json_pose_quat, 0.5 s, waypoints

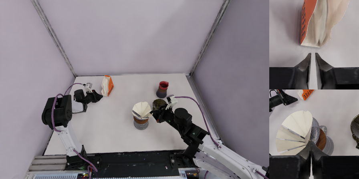R 225 -104 199, 77 60 -24, 44 -76 -47, 0. L 468 277 45, 82 -48 -32, -33 -85 41, 9. Camera -118 1 808, 65 0 -76, -2 -100 -1
{"right": {"position": [0.225, -0.104, 0.199], "rotation": [0.341, -0.784, -0.059, -0.515], "gripper": 0.000}, "left": {"position": [0.468, 0.277, 0.045], "rotation": [0.273, 0.812, -0.032, 0.514], "gripper": 0.009}}

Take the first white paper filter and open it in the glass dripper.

{"right": {"position": [0.225, -0.105, 0.198], "rotation": [0.341, -0.784, -0.059, -0.516], "gripper": 0.015}, "left": {"position": [0.468, 0.277, 0.044], "gripper": 0.010}}
